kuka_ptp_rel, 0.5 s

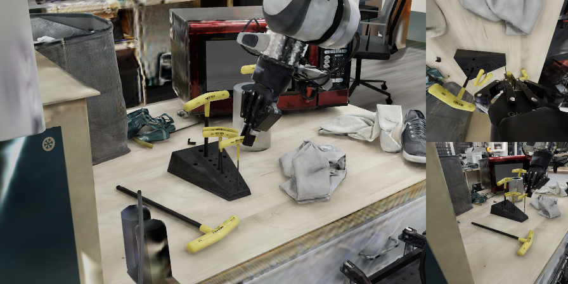R joints 17 -14 -4 -149 29 143 -85, 439 153 132, 11 34 -93, -96 27 -2, 12. Camera -276 772 533, 74 -55 -40, -60 -80 0

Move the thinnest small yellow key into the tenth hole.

PTP_REL {A1 0.13, A2 -0.14, A3 -0.08, A4 -0.12, A5 0.02, A6 0.16, A7 0.08}
GRIP(0.0)
